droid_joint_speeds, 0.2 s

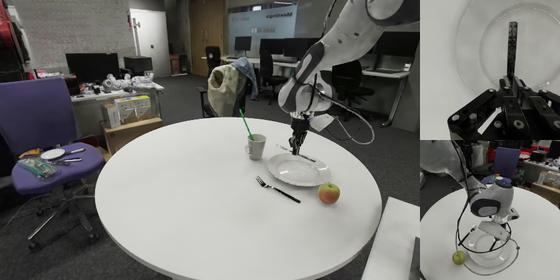R joints -12 31 -19 -117 19 147 -44, 503 -309 78, 0 0 -100, 1 100 0, 10. Camera 174 563 555, 63 -65 -43, -72 -69 -2

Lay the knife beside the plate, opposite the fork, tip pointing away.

[-0.01, -0.01, 0.01, 0.00, -0.01, 0.00, 0.01, 1.00]
